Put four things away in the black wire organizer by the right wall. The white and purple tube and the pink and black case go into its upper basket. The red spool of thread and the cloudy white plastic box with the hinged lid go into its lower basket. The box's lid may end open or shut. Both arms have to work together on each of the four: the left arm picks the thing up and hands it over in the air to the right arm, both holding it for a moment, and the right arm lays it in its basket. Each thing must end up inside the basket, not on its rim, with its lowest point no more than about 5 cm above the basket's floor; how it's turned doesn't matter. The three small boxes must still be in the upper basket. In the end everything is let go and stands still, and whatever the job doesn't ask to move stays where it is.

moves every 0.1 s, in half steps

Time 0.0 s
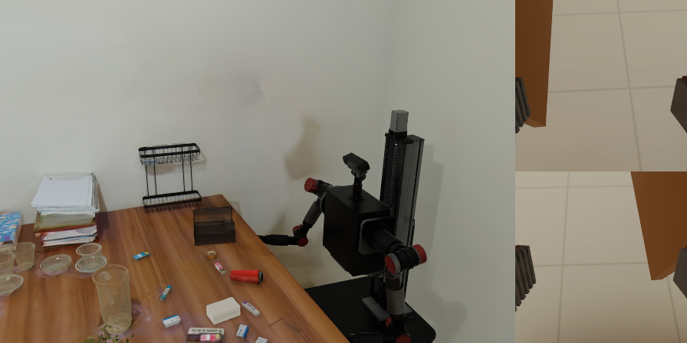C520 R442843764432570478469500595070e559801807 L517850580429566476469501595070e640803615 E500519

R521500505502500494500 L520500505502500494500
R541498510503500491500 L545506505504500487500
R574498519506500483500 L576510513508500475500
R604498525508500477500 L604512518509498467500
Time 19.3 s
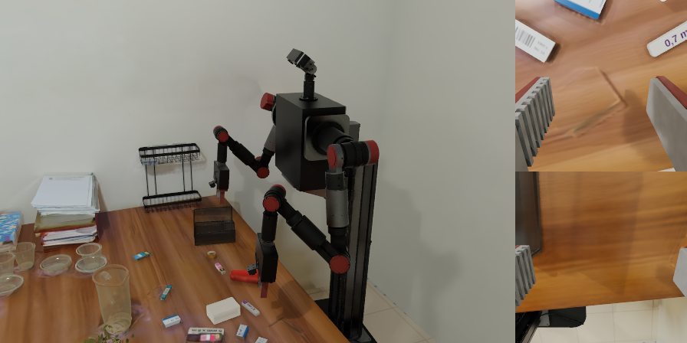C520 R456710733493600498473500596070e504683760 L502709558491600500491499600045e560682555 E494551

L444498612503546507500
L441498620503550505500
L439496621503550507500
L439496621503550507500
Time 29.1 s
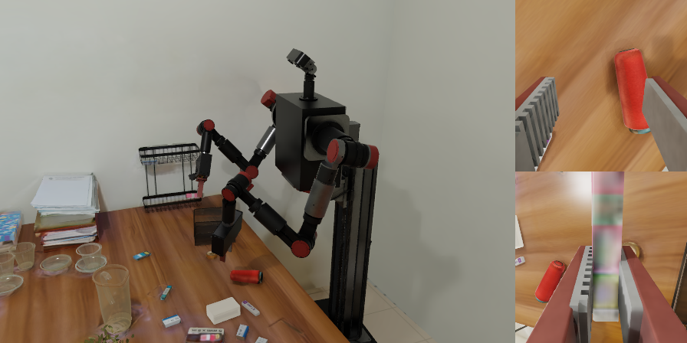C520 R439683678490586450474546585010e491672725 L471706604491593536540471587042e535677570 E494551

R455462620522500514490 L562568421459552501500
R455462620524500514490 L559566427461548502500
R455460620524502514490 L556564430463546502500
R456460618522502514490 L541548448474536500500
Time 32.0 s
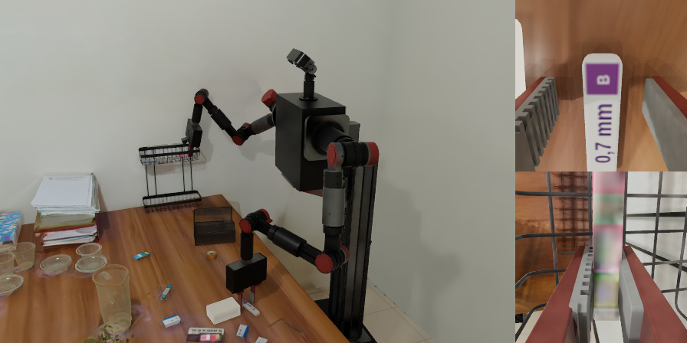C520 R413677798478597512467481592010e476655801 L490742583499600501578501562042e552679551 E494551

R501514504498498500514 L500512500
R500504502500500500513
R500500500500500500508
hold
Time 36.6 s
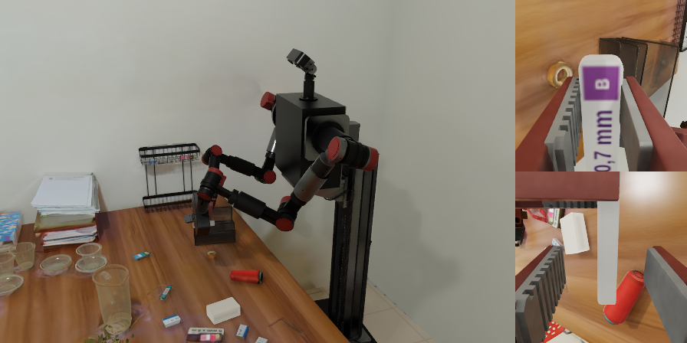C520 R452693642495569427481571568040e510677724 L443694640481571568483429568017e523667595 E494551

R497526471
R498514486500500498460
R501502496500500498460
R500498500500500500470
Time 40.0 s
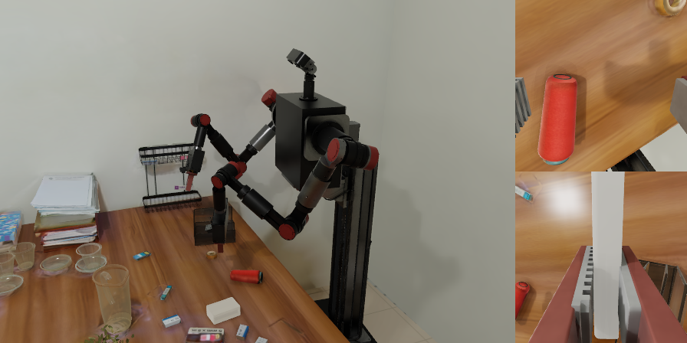C520 R424679693477589461468531590009e476670742 L468710626500596527506473596070e527672588 E494551

R438460615524500516491 L582590481448530495500
R438462615524502516491 L561566486462522496500
R438462615524502514491 L542542493474514496500
R440460616524500514491 L519520497486508498500
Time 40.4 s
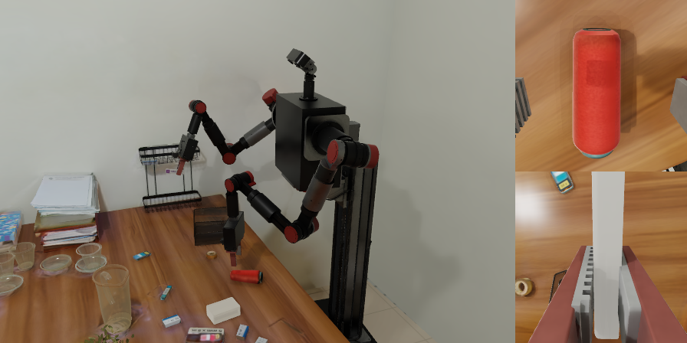C520 R411670718466591477466511593009e465662755 L480723624505600500520499598070e531675589 E494551

R440460616526500515491 L502504498
R440462616526502515491 Le510502512
R442462616524502514491 Le509502516
R453468624523502508491
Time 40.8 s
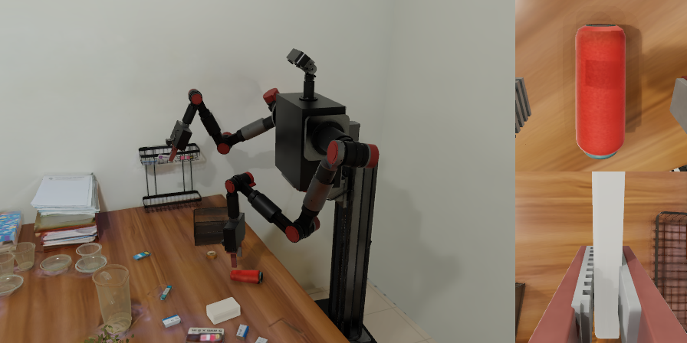C520 R399663743457590495466489593009e459655770 L480724623505600499520500598070e532675590 E494551

R464476630522502502491
R478486632521502495491
R489494634520504489491
R494498629518506487491e503474551
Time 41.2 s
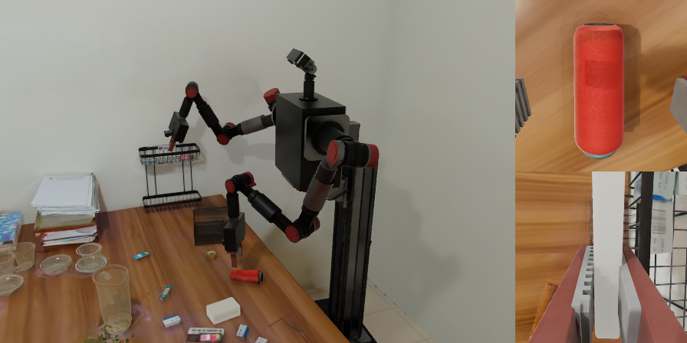C520 R394660771462592510466476591009e459648784 L480724623505600499520500598070e532675590 E494551

R496500619516504489491e505478541
R497498587512504492491 Le508502513
R498498559507504493491 Le510502514
R499500528
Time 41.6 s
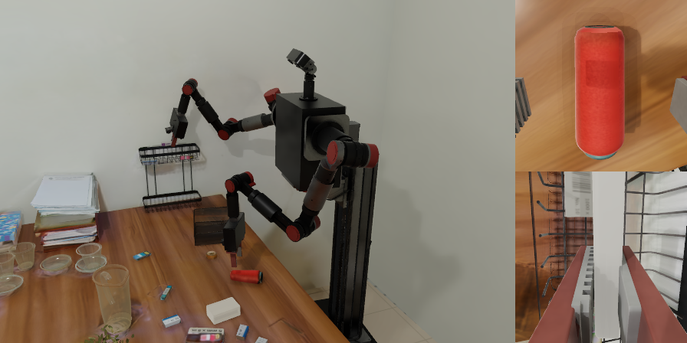C520 R394660788468593518467471590009e459645791 L480724623505600499521500598070e533675592 E494551

R501500508
hold
hold
hold
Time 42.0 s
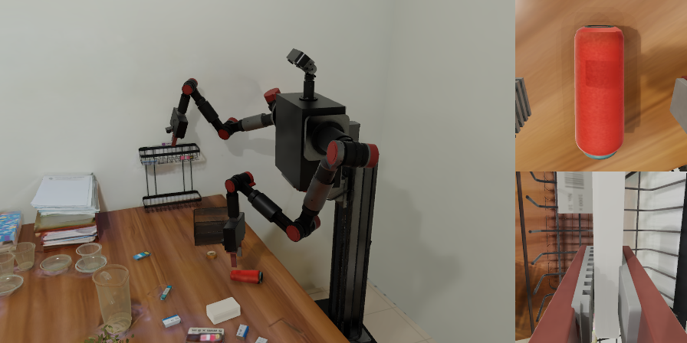C520 R394660789468593518467471590009e460645791 L480724623505600499521500598070e533675592 E494551

hold
hold
R497522508 L510514500
R493544517 L519528497
R494564525 L519548497
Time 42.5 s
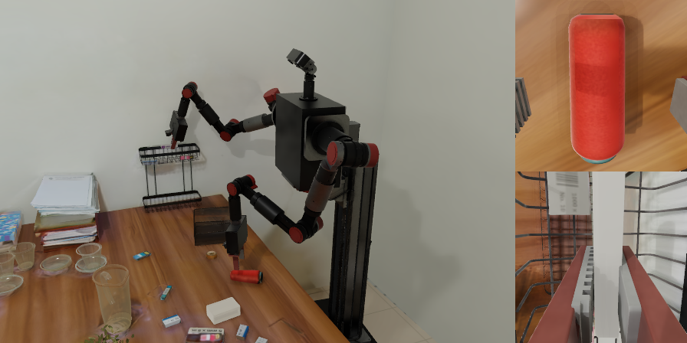C520 R393666791468593518467471590009e462647792 L482728623505600500521499598070e536677591 E494551

R491576527 L514564498
R494558521 L509554497
R497538516 L504540499e522508504
R499518508500500500514 L502534500e519506507
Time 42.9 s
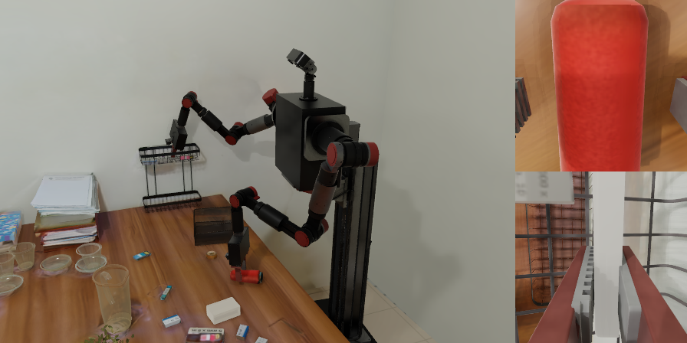C520 R391677795468593518467471590011e468652795 L484739623505600499521500598070e540679590 E494551

R500502502500500500514 L504532499
R500500500500500500509 L500516500
hold
hold
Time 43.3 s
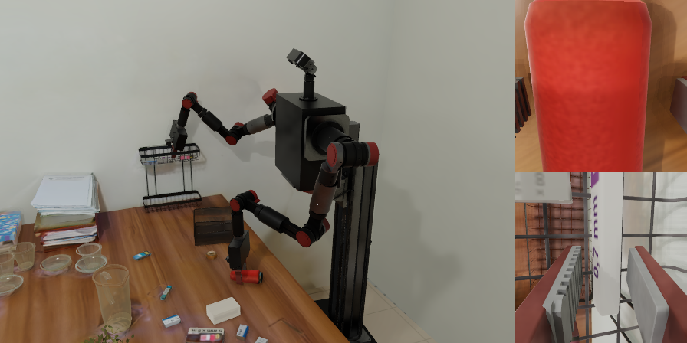C520 R391678796468593518467471590022e468652795 L484742623505600499521500598070e541679590 E494551

hold
R503484494 L500500500502500502460
R506466489 L500500500502500502460
R507448481 L500500498500500500460
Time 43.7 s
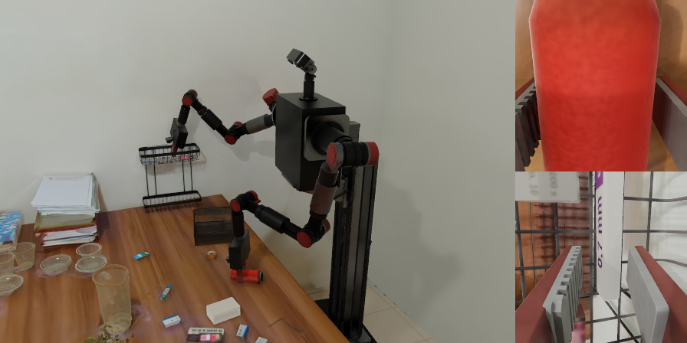C520 R393673794468593518467471590022e466651794 L484742623505600500521499598045e541679590 E494551

R508436477 L500500500500500500460
R510432443495500503500 L500500500500500500460
R511434411491500507500 L500500500500500500460
R505464387488496510500 L500498500500500500460
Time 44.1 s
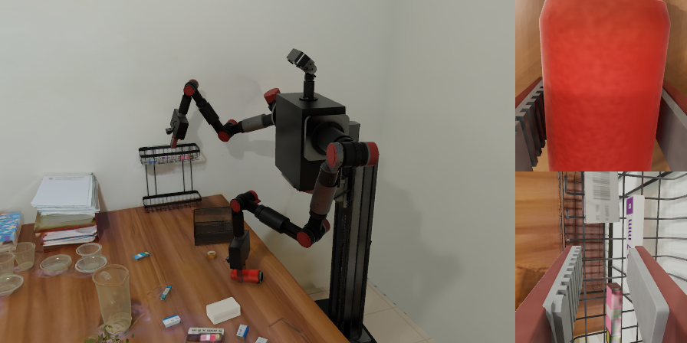C520 R395660780465592514468474591022e459647787 L484742623505600500521499598043e541679590 E494551

R501490372484496513500
R508502367482496509500
R513506370481494507500
R525514372478494498500 L500480500
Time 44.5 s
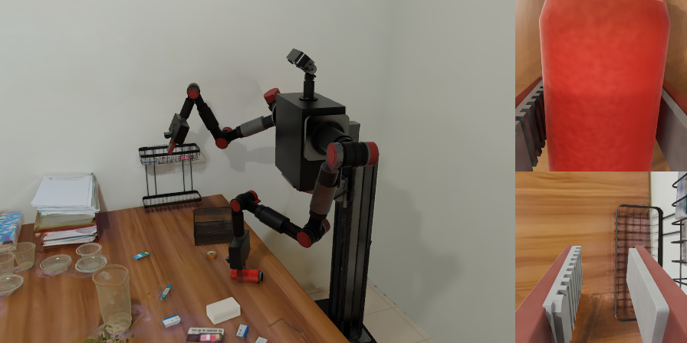C520 R397660752459591500467485593022e457652772 L485742623505600499521500598043e541679591 E494551

R539520375477496492500e504526414 L500462500e501496516
R552524381476498486540e510526415 L496432501502498500490e494492521
R560530384475498480540 L491404505506496501490
R562530385475496480537 L465398514520490503490
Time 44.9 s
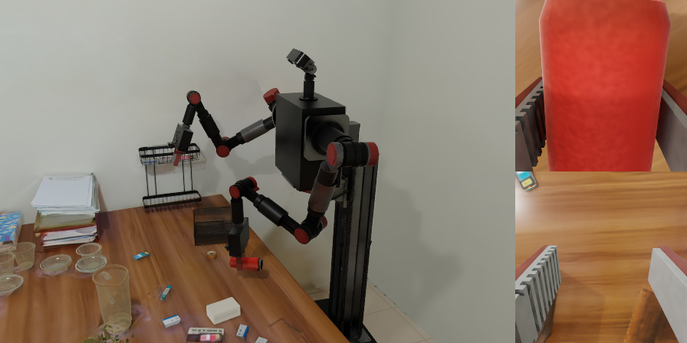C520 R408666727469594483465506594051e460657755 L483726623505600504518496598043e538677594 E494551

R563530387475498480525 L441400527532482503490
R563530387475498480513 L419418533542474505490
R563530387475498480500 L406436539550470506490
R563528387475498480500 L402440542552470507490
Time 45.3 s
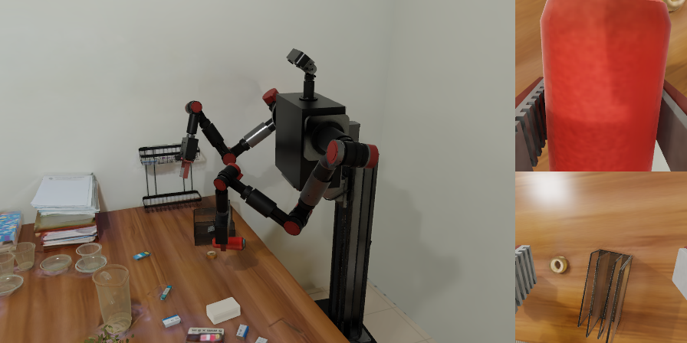C520 R422672702484592465467529590069e468662741 L465709631497593537499463593043e530671598 E494551

R563528387475496480500 L402440542552470507490
R563530387475496478500 L409444538548472506490
R565530387475498478500 L417450535544476505490e476486486
R565528387473498479500 L439464524534482504490e485496479
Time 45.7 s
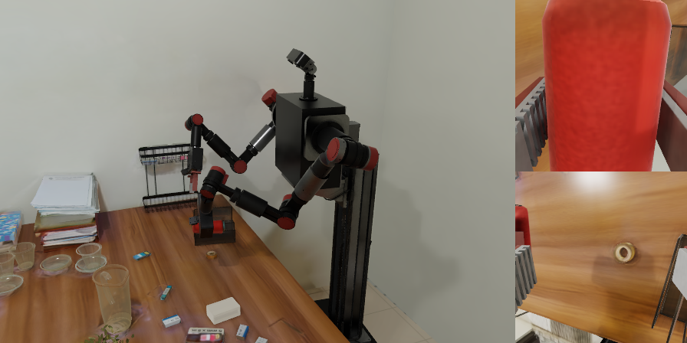C520 R433678681497586450471548583069e478667729 L448698639485576563486435575043e524667599 E494551

R566528385473498479500 L459474515522488504490
R560526394477498480500 L481488507510494502490
R559526402479498480500 L495496503
R542518428484498487500 Le499506482
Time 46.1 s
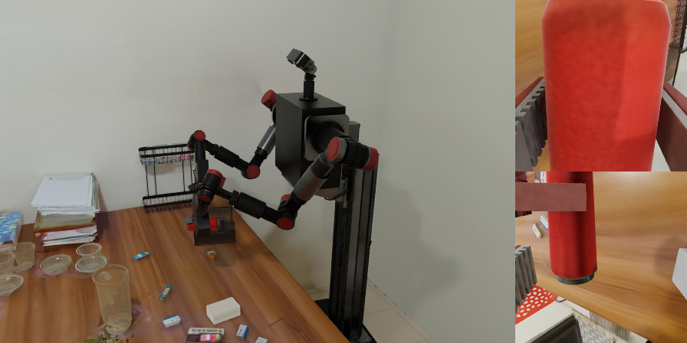C520 R447684656511574434479567571069e493670719 L443696640480570569483428568043e523667597 E494551

R530512452489498490500 Le499506480
R514506476495500495500
R503502494
hold
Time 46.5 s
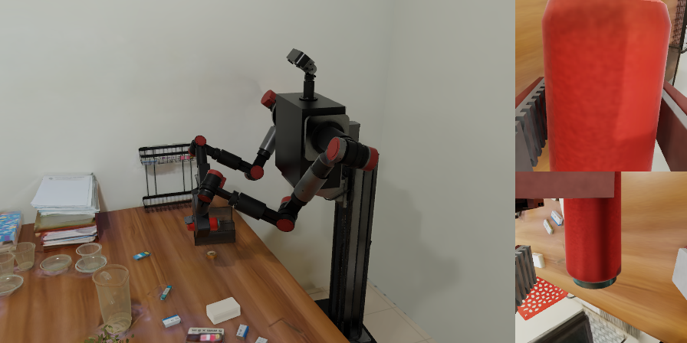C520 R450685651514571431481570569069e497670717 L442696640480570569483429568043e523667595 E494551

hold
hold
hold
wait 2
R501508484
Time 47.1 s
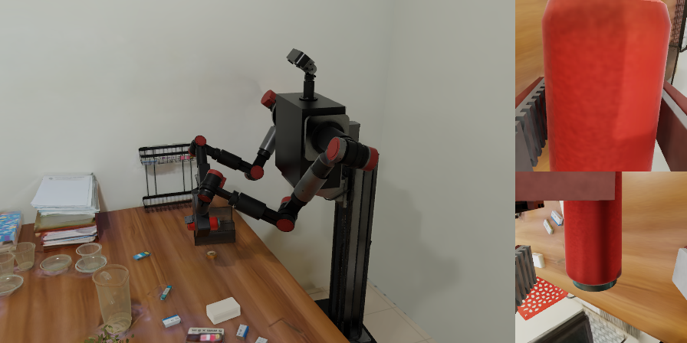C520 R450686651513571431481570569069e497670717 L443696641480570569483428568043e523667595 E494551

R501516468
R505530456500502498500
R508542449
R509536461
